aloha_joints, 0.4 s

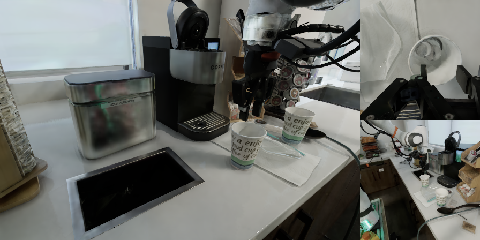R joints -1 -2 10 -128 -1 126 10, 509 80 157, -1 -2 -100, 1 100 -2, 46. Camera 261 474 334, 74 -53 -42, -57 -82 3
[-0.018, -0.037, 0.180, -2.243, -0.016, 2.208, 0.176, 0.53]

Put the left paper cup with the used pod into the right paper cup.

[-0.020, -0.042, 0.177, -2.251, -0.006, 2.224, 0.155, 0.53]
